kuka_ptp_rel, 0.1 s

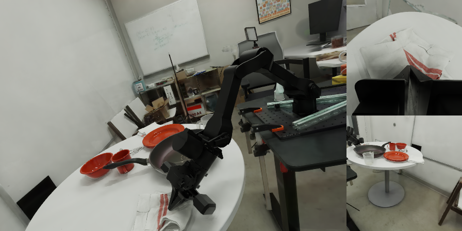R joints 33 141 87 19 5 -19, 523 316 34, 73 36 -58, 61 -73 32, 0. Camera 357 671 414, 20 -93 -31, -95 -11 -30

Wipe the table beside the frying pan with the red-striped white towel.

PTP_REL {A1 -0.36, A2 0.92, A3 1.60, A4 -0.63, A5 -0.32, A6 -0.22}
